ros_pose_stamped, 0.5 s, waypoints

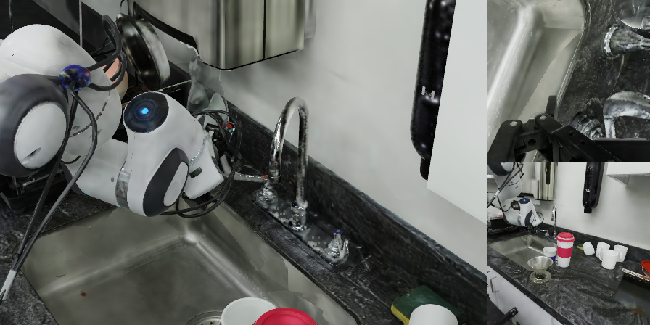R 727 326 65, 59 33 -73, 65 34 68, 86. Camera 78 -637 830, 50 68 -53, 81 -59 0
pose: {position: {x: 0.7268, y: 0.3263, z: 0.0651}, orientation: {x: 0.478, y: 0.799, z: 0.317, w: 0.183}}
gripper: {position: 0.0864}

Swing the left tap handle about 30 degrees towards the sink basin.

pose: {position: {x: 0.7075, y: 0.3127, z: 0.0682}, orientation: {x: 0.477, y: 0.804, z: 0.307, w: 0.179}}
gripper: {position: 0.0862}
